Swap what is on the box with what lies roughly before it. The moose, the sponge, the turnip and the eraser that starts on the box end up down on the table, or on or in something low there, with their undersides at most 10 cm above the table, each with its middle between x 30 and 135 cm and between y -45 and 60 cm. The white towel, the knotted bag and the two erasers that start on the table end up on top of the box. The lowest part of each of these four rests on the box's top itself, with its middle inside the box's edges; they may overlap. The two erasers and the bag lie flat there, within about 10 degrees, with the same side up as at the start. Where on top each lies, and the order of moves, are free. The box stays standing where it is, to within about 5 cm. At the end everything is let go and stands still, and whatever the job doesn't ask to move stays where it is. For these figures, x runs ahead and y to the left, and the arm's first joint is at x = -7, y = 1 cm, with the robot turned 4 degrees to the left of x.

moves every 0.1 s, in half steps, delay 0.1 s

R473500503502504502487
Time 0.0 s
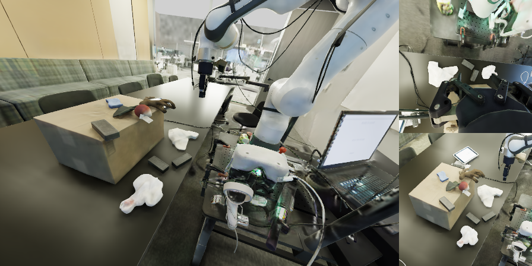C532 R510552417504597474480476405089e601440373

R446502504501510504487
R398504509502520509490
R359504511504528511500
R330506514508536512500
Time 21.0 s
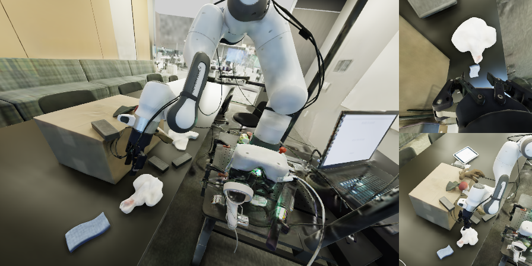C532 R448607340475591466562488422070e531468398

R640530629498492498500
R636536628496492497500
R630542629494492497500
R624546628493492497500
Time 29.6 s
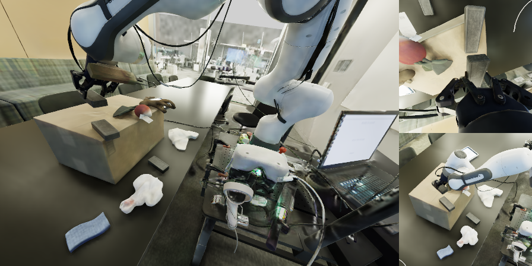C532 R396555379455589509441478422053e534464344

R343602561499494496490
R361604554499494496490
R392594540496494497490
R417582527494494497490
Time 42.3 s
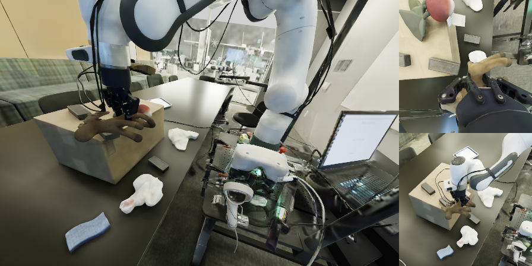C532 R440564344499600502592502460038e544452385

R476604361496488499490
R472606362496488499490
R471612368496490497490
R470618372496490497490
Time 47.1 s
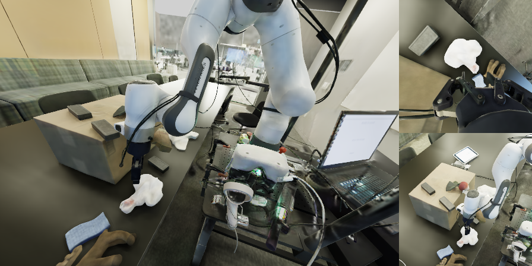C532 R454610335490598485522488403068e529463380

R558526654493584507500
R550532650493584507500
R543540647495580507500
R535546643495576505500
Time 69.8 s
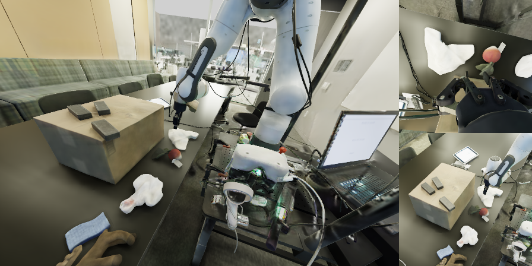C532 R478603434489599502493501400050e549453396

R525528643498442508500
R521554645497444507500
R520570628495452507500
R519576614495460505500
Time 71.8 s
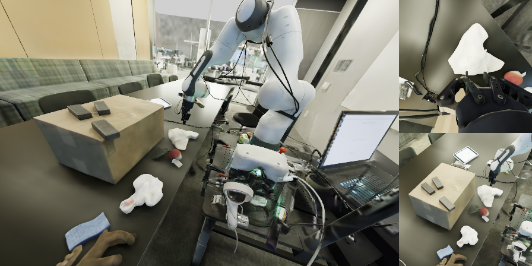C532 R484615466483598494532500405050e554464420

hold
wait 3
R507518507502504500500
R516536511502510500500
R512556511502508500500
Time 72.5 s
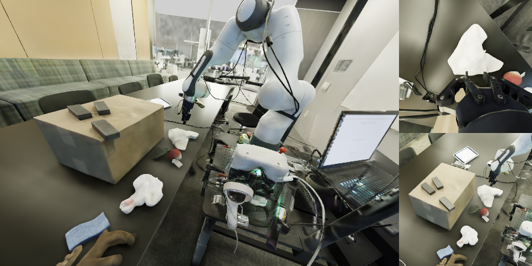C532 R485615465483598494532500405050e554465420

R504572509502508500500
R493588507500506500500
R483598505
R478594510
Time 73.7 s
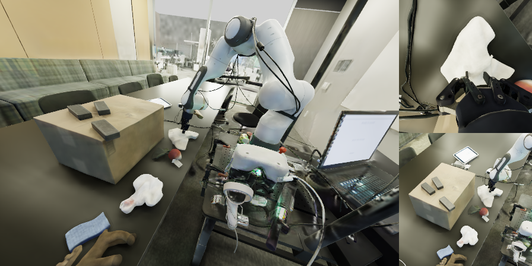C532 R485635464483598494530499405050e548478428

R491526515504504499460
R491526515502504498460
R494528511502504498464
R494528509501504496474
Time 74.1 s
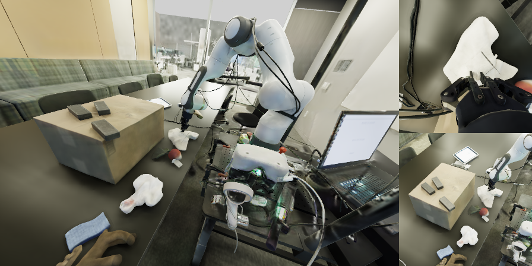C532 R484634465482598495530500405024e547478428

R497528506501502496476
R497526506500502498476
R499524504500502498476
R501524504500502498482
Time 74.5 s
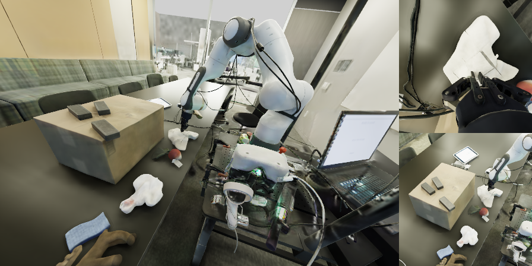C532 R484635465483598495529501404010e546479428

R501522506500502500490
R501520506500502500490
R501520506500502500490
R501520506
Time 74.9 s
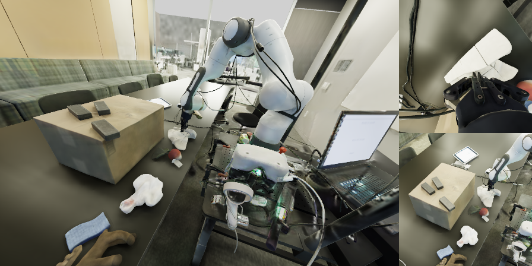C532 R484636465483598495529500404010e546479428

R501520506
R500520508
R500518508
R500518508
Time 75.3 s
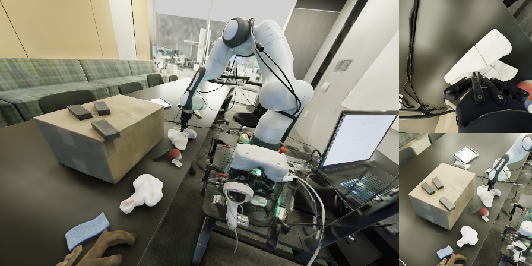C532 R484636465483598495529500404010e546479428

R500518508
R500518508
R501518506
R501518506
R501518506
R500518508
R500518508
R500518508
R500518508
R500518508
R500518508
R501518506
R501518506
R501518506
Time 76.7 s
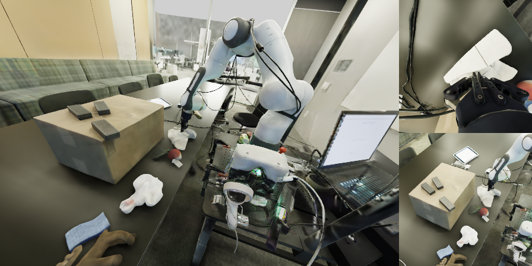C532 R484636465483598495529500404010e546479428

R501518506
R500518508
R500518508
R500518508
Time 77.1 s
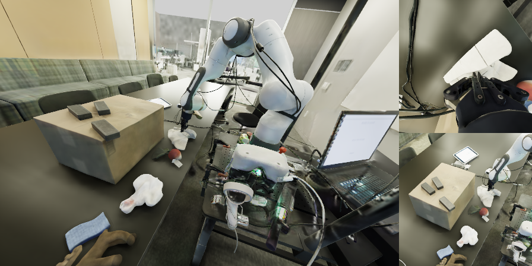C532 R484636465483598495529500404010e546479428

R500518508
R500518508
R500488508
R500458508
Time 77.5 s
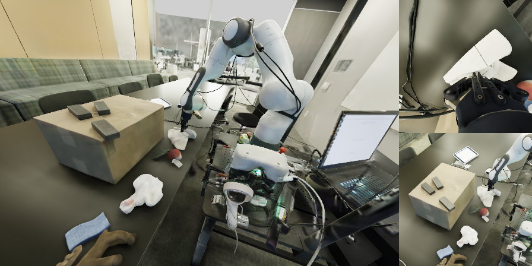C532 R483636465483598495529500404010e546478427

R501404506
R503352505
R513312507
R523290507
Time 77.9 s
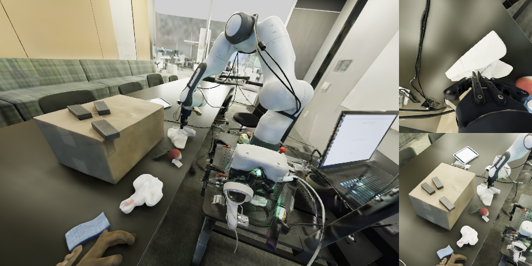C532 R481626468483598497529502404010e548473425

R534284513
R540290516
R535294511
R528298503
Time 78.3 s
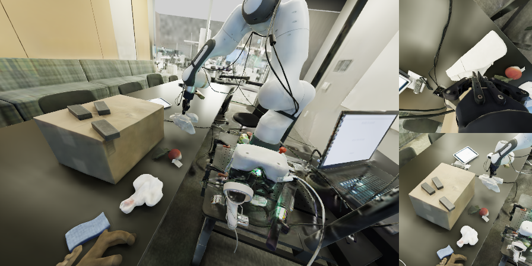C532 R484593475484599498528502404010e559456411

R514300489
R500300480496496501491
R484302466495496503491
R472304456495496503491
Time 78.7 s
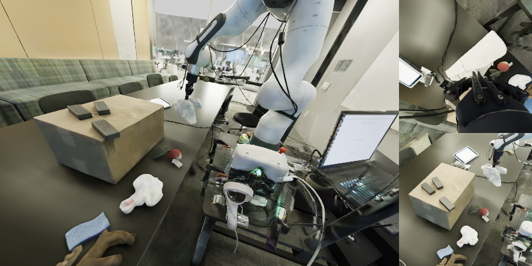C532 R485565476485599498528502404010e566446398

R457312439495496503491
R443320426495498503491
R425336406495496505491
R412348395493494505491
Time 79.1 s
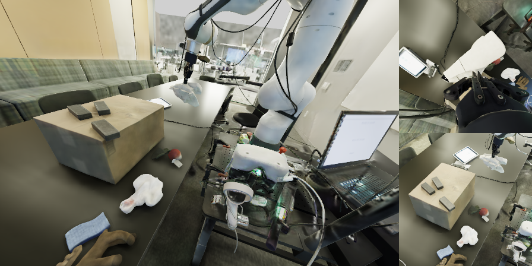C532 R479539468485599498530503405010e570442387

R399370382493492503491
R390386377493492503491
R378410372493492503491
R374428374494490501491
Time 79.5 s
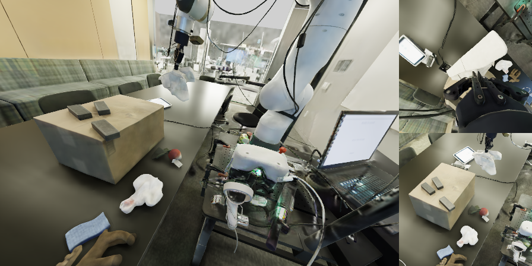C532 R463521451484599497534503406010e570441381

R367452376494490501491
R362472381494488499491
R355496386494488499491
R350512389494490497491
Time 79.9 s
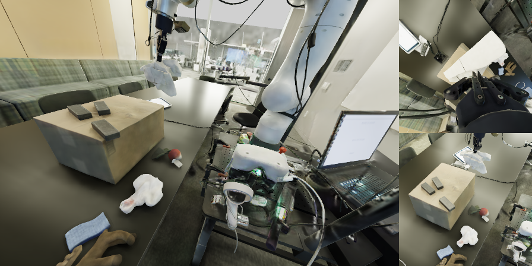C532 R444516431483599496539503408010e564443382

R345528394494490497491
R343540398494490499491
R343556404494490499491
R344568411494492501491
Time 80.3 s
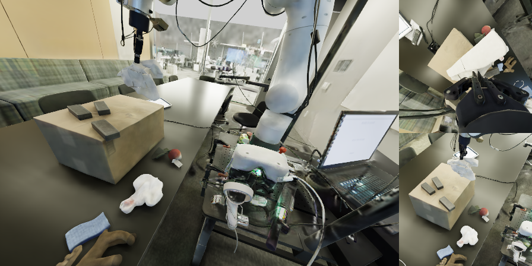C532 R423522414485599495544502410010e551449388

R359582428494494501491
R373590441493494503491
R412596473495496503491
R445598498
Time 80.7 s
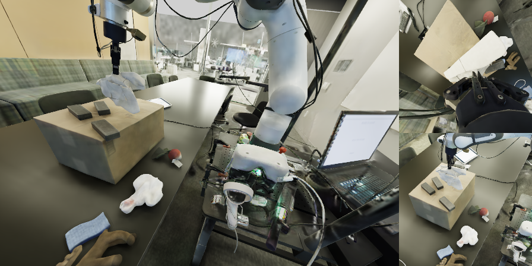C532 R408535404486599494547501412010e538458392

R481586547
R504572582
R522564606
R530562616
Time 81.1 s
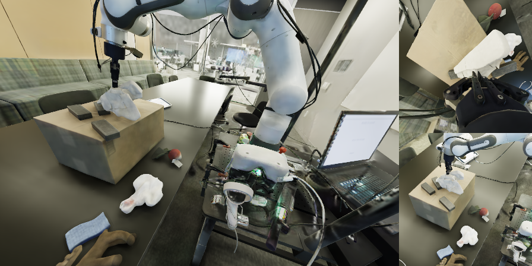C532 R404550410486599493546500411010e532465396

R533572610
R533584600497496504491
R527582581495494503491
R522576563495494503491
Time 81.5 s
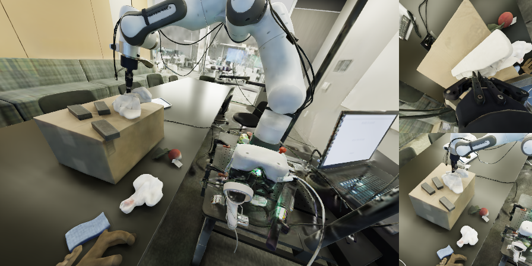C532 R410563431486599494545501411010e533468402

R512552541495494503491
R506532524495494503491
R506518509496494501491
R505518507496496501491
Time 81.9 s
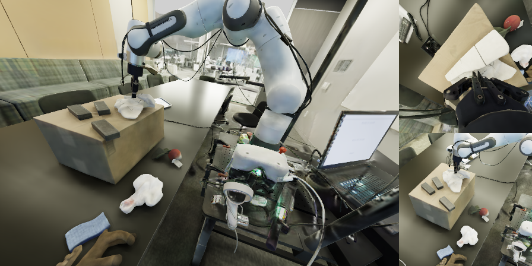C532 R411568436485599494545501411010e532470405

R505518507496496501491
R505518507496496501491
R505518507496496501491
R505518507496496501491
R505518507496496501491
R505518507496496501491
R505516507496496501527
R505514507496496501527
R505510507496496501526
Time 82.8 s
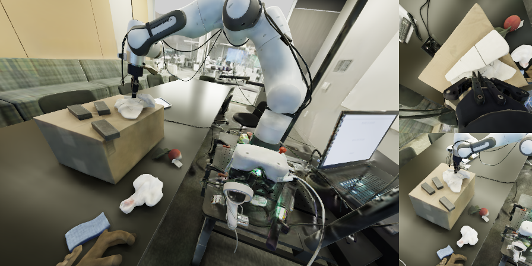C532 R412569436486599494545501411020e532470405

R503502505495496503516
R502468498497498504506
R503438493498500502500
R504404450498518500500
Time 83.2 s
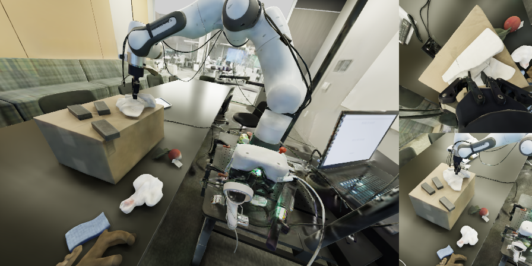C532 R412568437485599495545502411036e533469404

R508378408499538496500
R509382357498556491538
R518398326498566489538
R524438313498574487535
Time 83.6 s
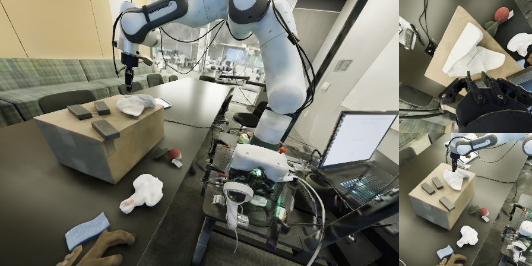C532 R409555425485599498527502404044e534465398

R532470317499580485525
R532504327497582483515
R530524337499582484505
R527540342499580484500
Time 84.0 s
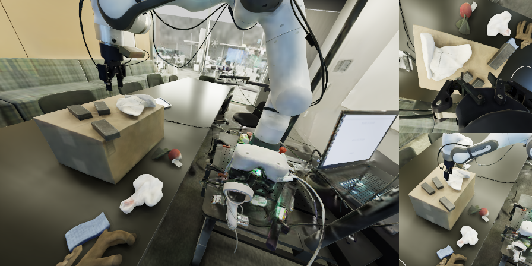C532 R410550396491600501488499401074e534460385

R524548344499578485500
R518550353496566487500
R514548364496556489500
R513532415498538491500
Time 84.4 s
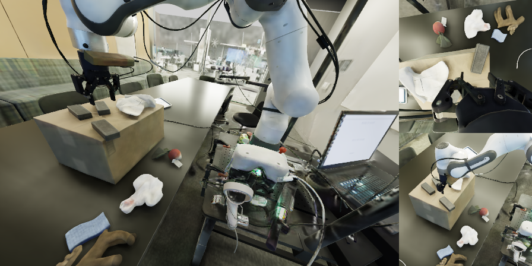C532 R412558367498600501449500414074e531461376

R508516461499522494500
R503502494499510496500
R503494507498506498500
R501494504
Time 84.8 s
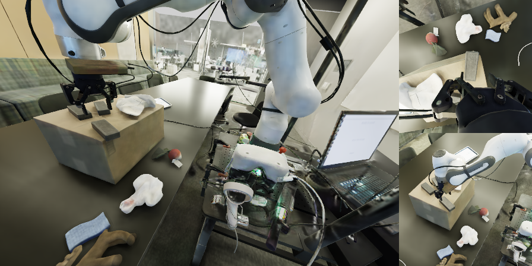C532 R413561362500600501442501419074e529462374

R502492498
R503494494
R503494494
R503498494
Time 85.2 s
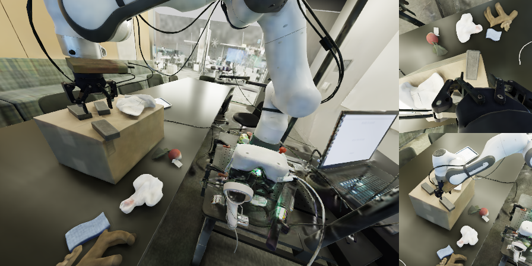C532 R413560363500600502441501419074e529462374

R503498493
R503500494
R501500496
hold
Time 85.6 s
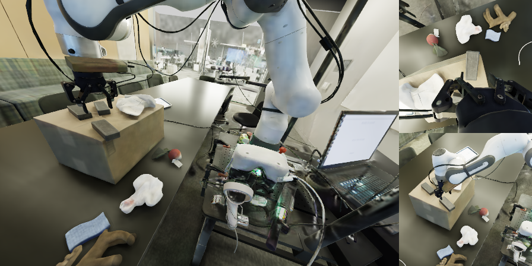C532 R414560363501600501441501419074e529462374

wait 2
R501532506
R501562515500502500500
R501590515
R498606512
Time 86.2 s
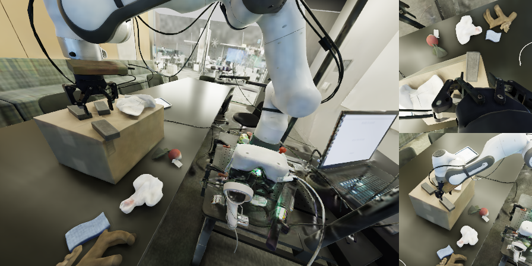C532 R414565363502600500440501420074e528464374

R497602507
R497588504
R497564504
R497546504
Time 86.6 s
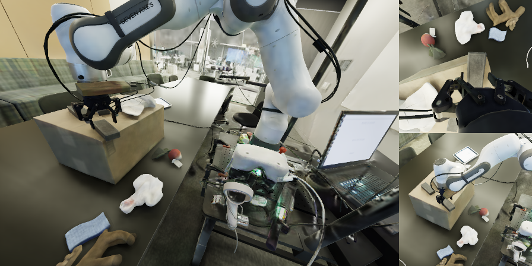C532 R414579363503600499440501420074e524468375

R499530506503500505500
R499522506503500505500
R499516506503500505460
R499514506503500505460
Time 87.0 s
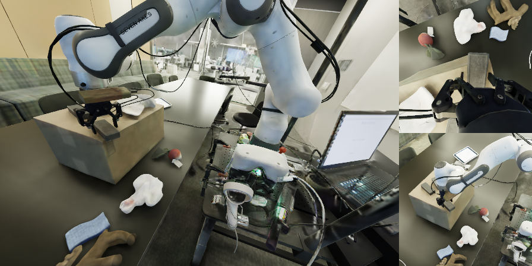C532 R414582363503600499440501420071e523469375

R499512506505500505460
R499510506505500505460
R499510506503500505460
R499510506503500505460
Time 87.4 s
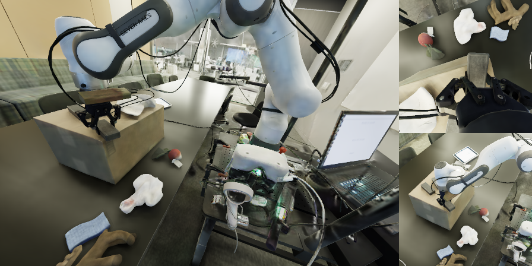C532 R414582363503600499440501420053e523470375

R499510506503500505460
R499508506503500505490
R501506506
R501506506
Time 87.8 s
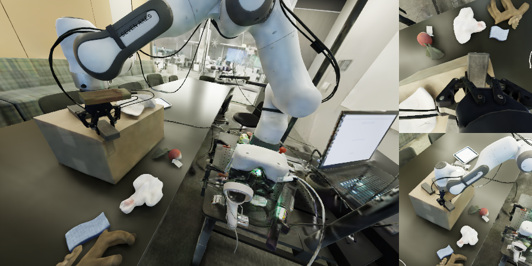C532 R414583363502600499440501420053e523470375

R501506506
R501506506
R501506506
R509480508
R514452511504498503490
R558424526504496503490
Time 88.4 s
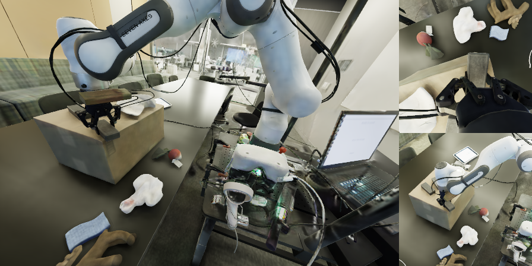C532 R414582363502600499440500420053e524468375

R602402540504492501490
R651406560502488500490
R682420572500486500490
R698458581498484500490
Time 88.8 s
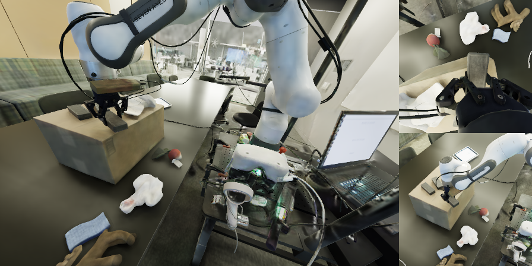C532 R426571371501600501442502419053e535458375

R701490586498484500490
R690526592498484500490
R675550597498482502490
R652572601498482502490
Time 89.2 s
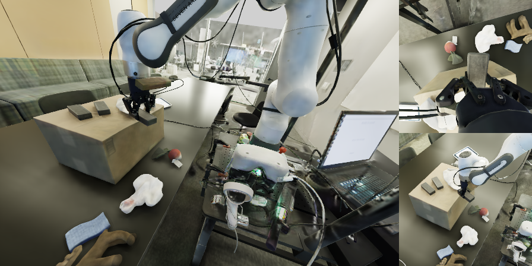C532 R451574385502600502447502415053e551447377

R630586605497482504490
R608596607497482504490
R589604609497482504490
R570612609498482502490
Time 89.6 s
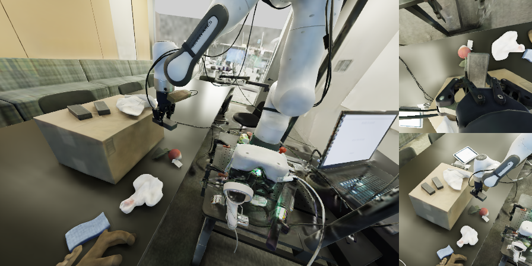C532 R470589403501600502453502412053e554446381

R554622610498480502490
R539634612498480500490
R529642612498480500490
R520652608498482500490
